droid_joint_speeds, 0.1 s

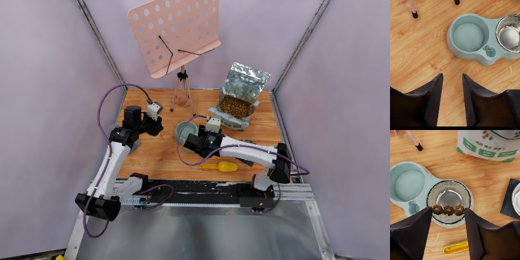R joints 71 91 81 -64 59 74, 226 -46 206, 86 -14 -50, -19 -98 -4, 48. L joints -11 55 60 -42 19 14, 264 208 239, 68 -46 -58, -57 -82 -1, 30. Camera -177 9 941, 51 2 -86, 2 -100 -1

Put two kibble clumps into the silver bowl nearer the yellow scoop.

[-0.01, 0.28, 0.00, -0.04, 0.01, 0.29, 0.49, 0.00, 0.00, 0.00, 0.00, 0.00, 0.00, 0.64]
